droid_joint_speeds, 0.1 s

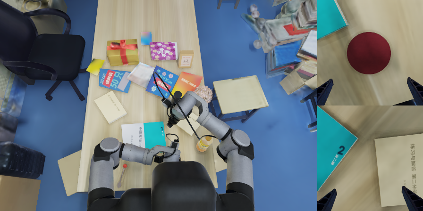R joints -70 -31 48 -74 -61 87 -84, 469 -75 150, 16 14 -98, 70 -72 0, 89. L joints -69 23 -79 -112 51 90 5, 230 -32 91, 16 -6 -99, -34 -94 0, 102. Camera 63 29 1275, 40 -1 -92, -4 -100 -1

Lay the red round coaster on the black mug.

[0.00, 0.00, 0.00, 0.00, 0.00, 0.00, 0.00, 0.15, 0.14, -0.08, -0.17, 0.41, -0.20, -0.33, 0.19, 0.00]
